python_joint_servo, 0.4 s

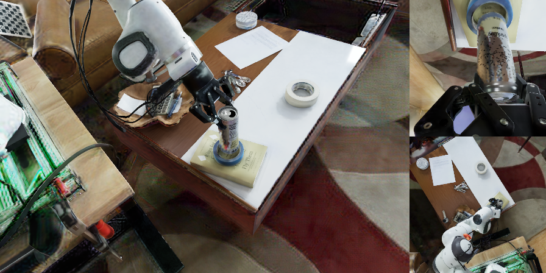R joints 33 70 -29 -127 54 196 44, 452 -231 196, 15 -62 -77, 97 24 0, 53. Camera 153 -582 725, 32 52 -79, 77 -63 -10
arm.servo_j([0.570, 1.229, -0.508, -2.213, 0.942, 3.427, 0.771])
arm.gripper.move(0.053)

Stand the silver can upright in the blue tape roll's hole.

arm.servo_j([0.573, 1.229, -0.508, -2.217, 0.944, 3.426, 0.767])
